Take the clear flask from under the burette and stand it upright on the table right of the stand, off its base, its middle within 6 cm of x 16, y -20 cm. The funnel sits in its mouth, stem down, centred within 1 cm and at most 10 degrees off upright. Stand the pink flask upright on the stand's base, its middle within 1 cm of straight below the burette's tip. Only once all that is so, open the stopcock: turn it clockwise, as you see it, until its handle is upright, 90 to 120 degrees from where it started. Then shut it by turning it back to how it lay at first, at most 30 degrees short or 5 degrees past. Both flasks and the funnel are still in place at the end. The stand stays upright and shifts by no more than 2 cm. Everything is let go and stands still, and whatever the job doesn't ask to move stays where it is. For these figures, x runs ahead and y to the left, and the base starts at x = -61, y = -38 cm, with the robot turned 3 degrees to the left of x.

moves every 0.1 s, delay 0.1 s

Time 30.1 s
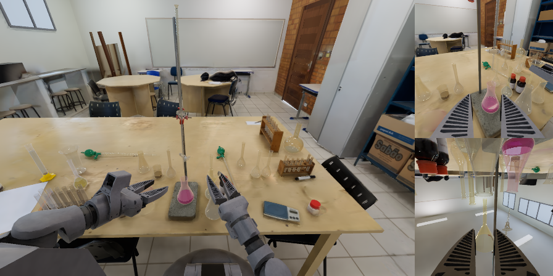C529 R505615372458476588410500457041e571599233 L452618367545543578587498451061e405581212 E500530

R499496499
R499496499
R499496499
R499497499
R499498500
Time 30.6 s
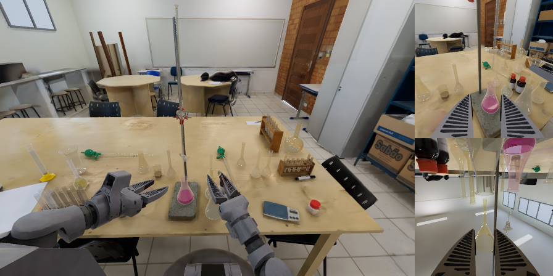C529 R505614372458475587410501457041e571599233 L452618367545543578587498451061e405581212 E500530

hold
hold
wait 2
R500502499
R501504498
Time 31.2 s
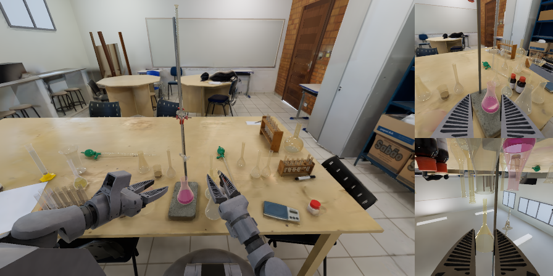C529 R505614372458475587410501457041e571599234 L452618367545543578587498451061e405581212 E500530

R501511498
R500517498
R499525499e495503518
R499530500e491503524
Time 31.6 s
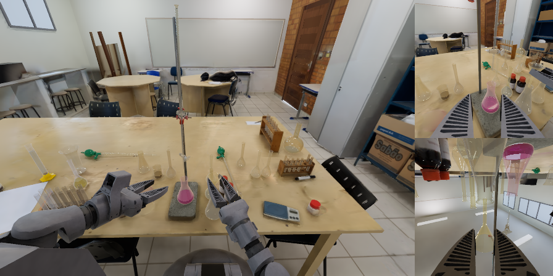C529 R504620371458475587410500457041e569600236 L452618367545543578587498451061e405581212 E500530

R505528505
R504525505
R500518502
R499511502
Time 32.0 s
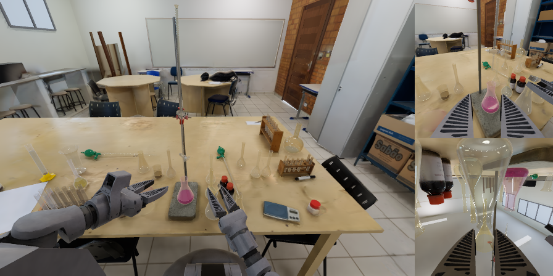C529 R505632371458475587410501457041e563601244 L452618367545543578587498451061e405581212 E500530

R500506502
R500503502e500500510
R500501501500500500524e503500506
R504500503501501499525
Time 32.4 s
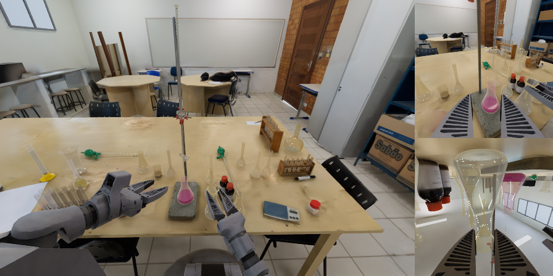C529 R504634371458475587410500456044e560601248 L452618367545543578587498451061e405581212 E500530

R504500502500501500516
R502499502
R502501502
R501504500
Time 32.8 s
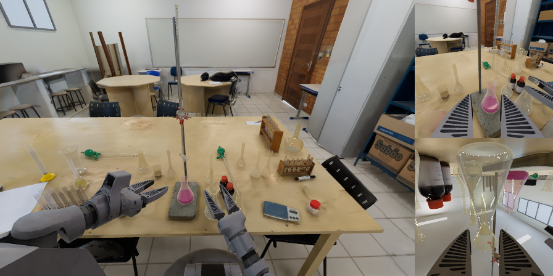C529 R504633371458474587410501457063e560601249 L452618367545543578587498451061e405581212 E500530

R501503500
hold
hold
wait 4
R502497496500500500512
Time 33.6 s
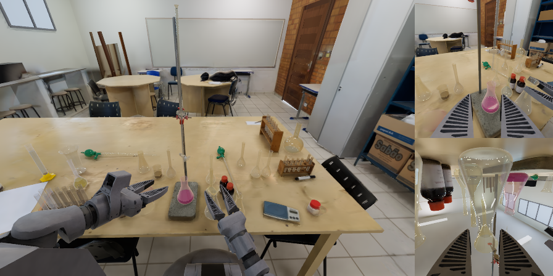C529 R505634371458475587410501457063e561601248 L452618367545543578587498451061e405581212 E500530

R503493493500500500512
R507482487497498505506
R510473482494497510500
R510462477488493520500
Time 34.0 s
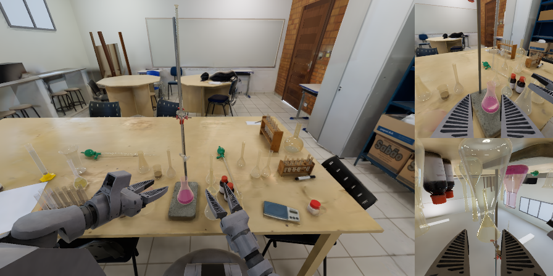C529 R507628369459475588410494457073e569600242 L452618367545543578587498451061e405581212 E500530

R511454478482490528500e569477471
R506453481480487532500e568472483
R504456485479486534500
R497466492478486535500
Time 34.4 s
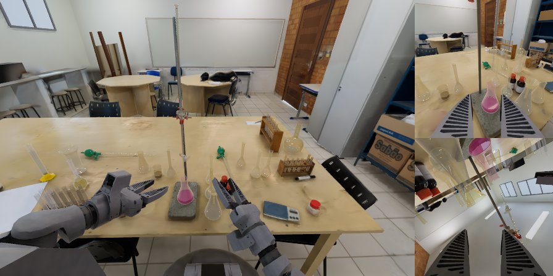C529 R512612363458481589428447455073e592592232 L452618367545543578587498451061e405581212 E500530

R491476495477485536500
R486483499476485536495
R485484503476486536495
R483485504475486535495
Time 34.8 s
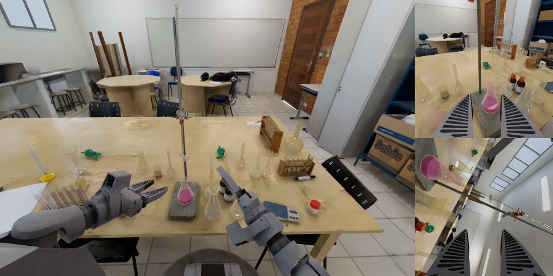C529 R509605362450488586475407472069e605584233 L452618367545543578587498451061e405581212 E500530

R483486503475487534500
R480489504475488534500
R477492506474488533500
R473494509473489533500
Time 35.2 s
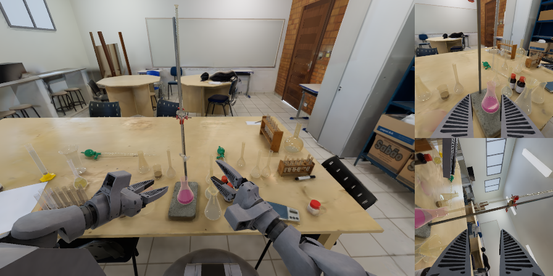C529 R503601364441494581526404511066e609582238 L452618367545543578587498451061e405581212 E500530

R470497511472490532500
R468498512471491531495
R469497514471492530495
R472496514476494524500
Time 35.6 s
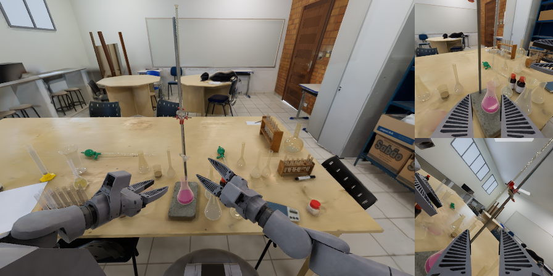C529 R492601368433499574560439553062e604586243 L452618367545543578587498451061e405581212 E500530

R474496514482496519500
R481497512490498511500
R487498509495499504500
R493501504
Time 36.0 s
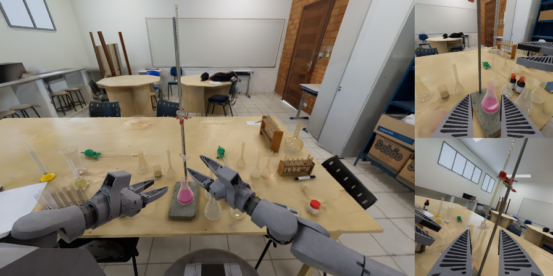C529 R484599373430499571568468566061e596591247 L452618367545543578587498451061e405581212 E500530

R496502501
R497501499
R497502499
R497502499
R498502499
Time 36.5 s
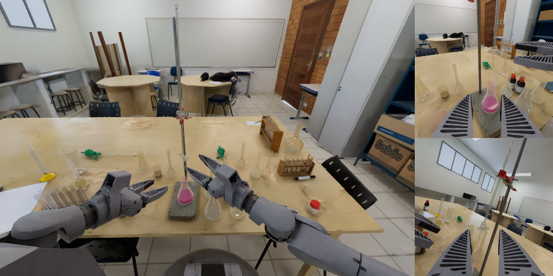C529 R483599374430500571568469567061e595592248 L452618367545543578587498451061e405581212 E500530

hold
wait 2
R496500503
R494500506
R490500511
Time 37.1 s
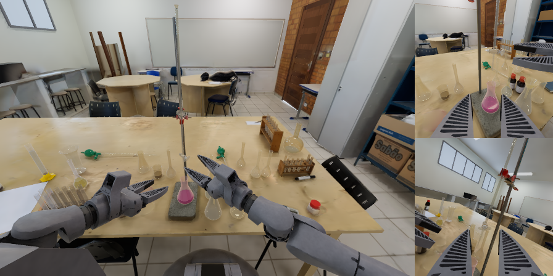C529 R482600374429500571567469567061e594592249 L452618367545543578587498451061e405581212 E500530

R486501515501500501500
R486499516501500501495
R487496515501500501495
R490496511501500500494
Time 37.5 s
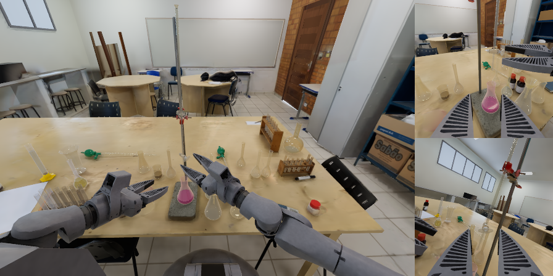C529 R477600379429500571568470567057e589594253 L452618367545543578587498451061e405581212 E500530

R493498508500500500495
R497499504500500500494
R499500501500500500494
R500501500500500500494
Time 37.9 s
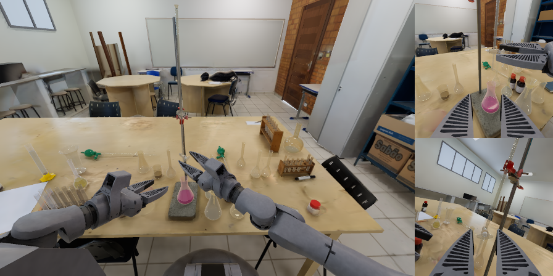C529 R475600382429500571568469567048e586595256 L452618367545543578587498451061e405581212 E500530

R500500500500500500494
R500500500500500500494
R500500500500500500494
R500500500500500500494
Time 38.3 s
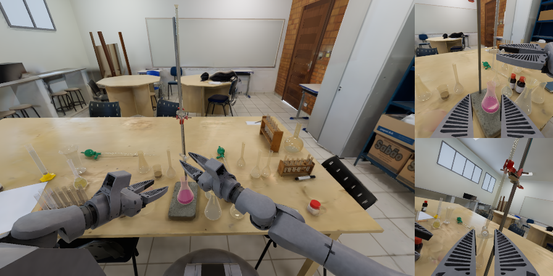C529 R475600382429500571567469567038e586595256 L452618367545543578587498451061e405581212 E500530

R500500500500500500494
R500500500500500500494
R500500500500500500494
R500500500500500500495
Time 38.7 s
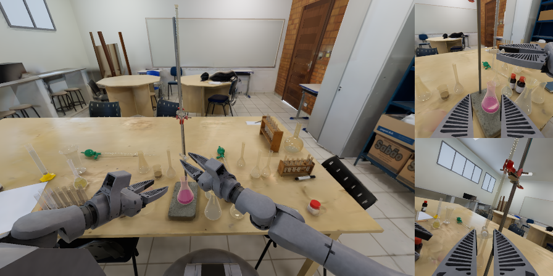C529 R475600382429500571568469567035e586595256 L452618367545543578587498451061e405581212 E500530

R500500500500500500507
hold
hold
hold
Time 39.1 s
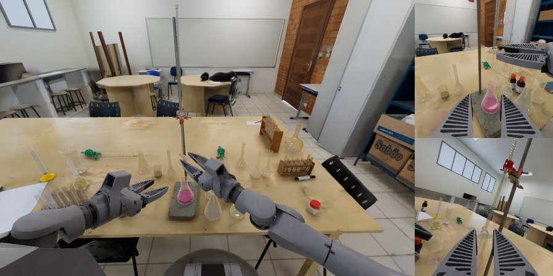C529 R475600382429500571568469567035e586595256 L452618367545543578587498451061e405581212 E500530

hold
R500500500496500504500
R500500500492500508500
R500500499485500516500
R500500499479500522500
R500500499475500526500
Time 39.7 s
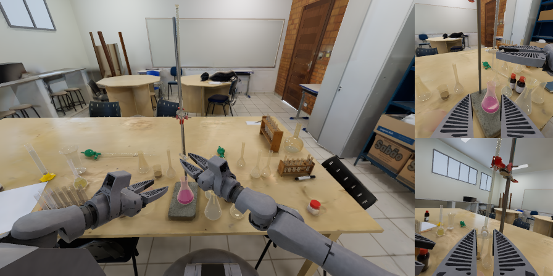C529 R475599382429500571570492571035e584596254 L452618367545543578587498451061e405581212 E500530

R500500499474500528500
R500500499474501528500
R500500499474501527500
R500500499473500527500
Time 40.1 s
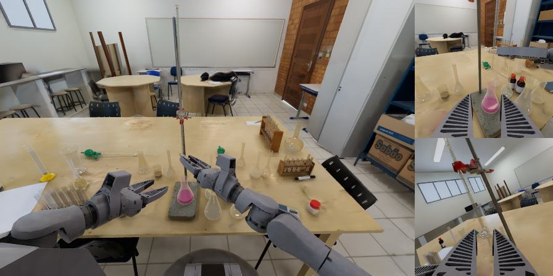C529 R476599383430498571563545563035e577599250 L452618367545543578587498451061e405581212 E500530

R500500499473500528500
R500500500474500528500
R500500500474500528500
R500500500474500526500
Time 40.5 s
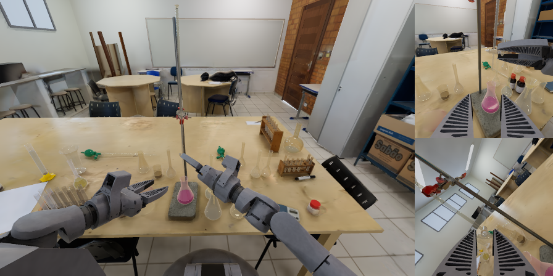C529 R477599384430498571535586538035e570600247 L452618367545543578587498451061e405581212 E500530

R500500500475501525500
R500500500482501518500
R500500499488500512500
R500500499494500506500
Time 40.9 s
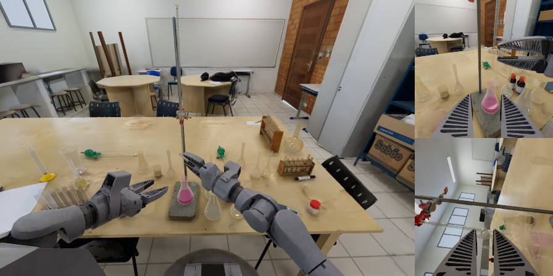C529 R477599384431498572507599509035e563601244 L452618367545543578587498451061e405581212 E500530

hold
hold
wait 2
R500500500504500497500
R500500500508500492500
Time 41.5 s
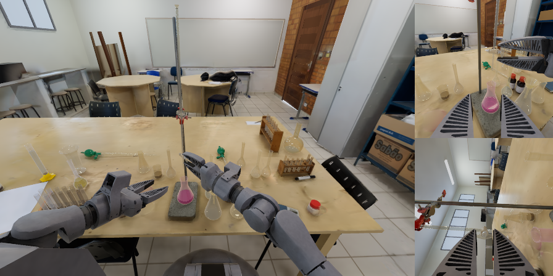C529 R477599384431498572505600507035e562601244 L452618367545543578587498451061e405581212 E500530

R500500500515500484500
R500500500521500478500
R500500500524500475500
R500500500525500474500
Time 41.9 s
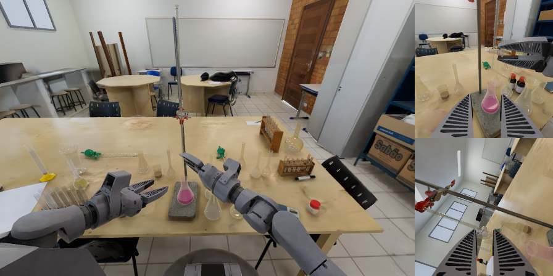C529 R477599384431498572528591530035e566601245 L452618367545543578587498451061e405581212 E500530

R500500500525500473500
R500500500525500473500
R500500500526500473500
R500500500526500473500
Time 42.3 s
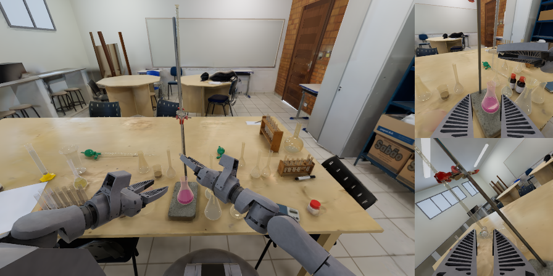C529 R476599383430498572558558558035e572600247 L452618367545543578587498451061e405581212 E500530

R500500500525500473500
R501500500525499473500
R501500500524499474500
R500500500524500476500
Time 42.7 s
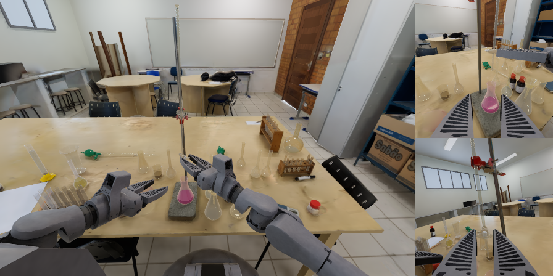C529 R475599382429499571571509570035e578599250 L452618367545543578587498451061e405581212 E500530

R500500500518500482500
R500500500511500488500
R500500500505500494500
hold
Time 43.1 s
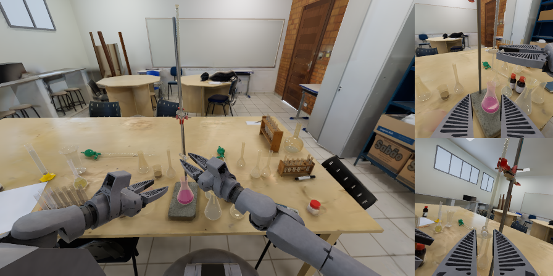C529 R475600382429500571569478569035e582597252 L452618367545543578587498451061e405581212 E500530

hold
hold
R500500500501500499509
hold
hold
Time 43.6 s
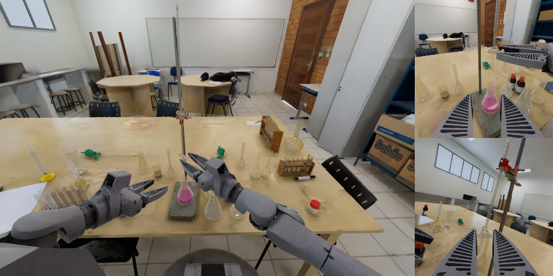C529 R475600382429500571569476569035e582597253 L452618367545543578587498451061e405581212 E500530

hold
hold
R502500499500500500519
R503500497500500500519
R512499488500500501521
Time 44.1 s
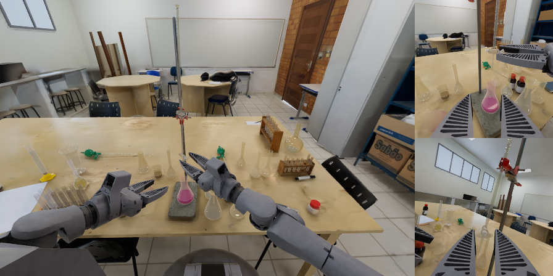C529 R475600382429500571569476569046e583597252 L452618367545543578587498451061e405581212 E500530

R521499480500500501512
R528500470500500500507
R532501465
R526502471
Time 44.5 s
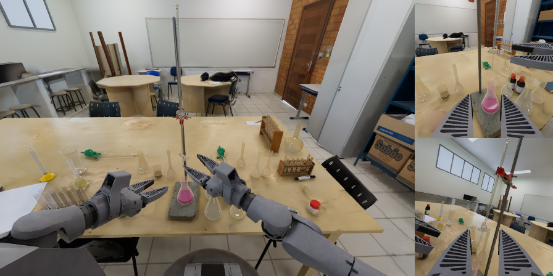C529 R483599374429500571568475568061e590595245 L452618367545543578587498451061e405581212 E500530

R518503479
R509500490
R504499497
R502497500
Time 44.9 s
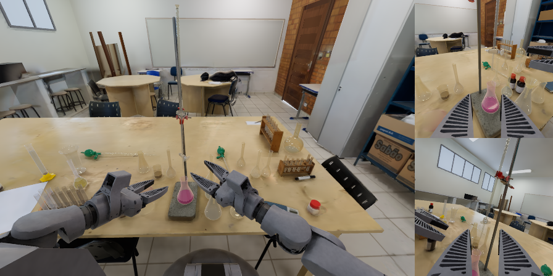C529 R489600367429500570568475569061e596591238 L452618367545543578587498451061e405581212 E500530

R502497501
R502497501
R502497501
R502498500
hold
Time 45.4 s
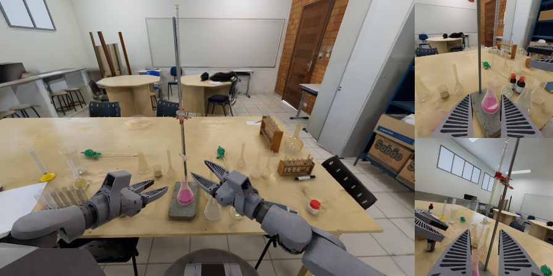C529 R489600367429500571568475569061e596591238 L452618367545543578587498451061e405581212 E500530

hold
hold
hold
hold
